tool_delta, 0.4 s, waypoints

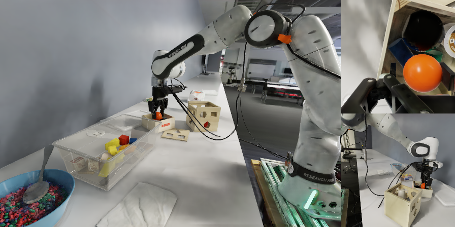R -48 296 882, 0 100 0, -59 0 -80, 62. Camera 354, 2 30 95, 100 -8 0

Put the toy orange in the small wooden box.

R500502465500500500499
